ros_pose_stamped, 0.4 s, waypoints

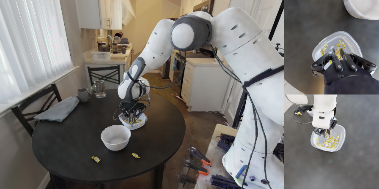R 611 -47 41, -3 -2 -100, 85 53 -3, 29. Camera 118 559 594, 52 -75 -42, -82 -58 2
pose: {position: {x: 0.6106, y: -0.0474, z: 0.0411}, orientation: {x: -0.485, y: -0.874, z: 0.014, w: 0.008}}
gripper: {position: 0.0290}

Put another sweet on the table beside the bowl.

pose: {position: {x: 0.6148, y: -0.0456, z: 0.0134}, orientation: {x: -0.475, y: -0.880, z: -0.002, w: 0.002}}
gripper: {position: 0.0293}
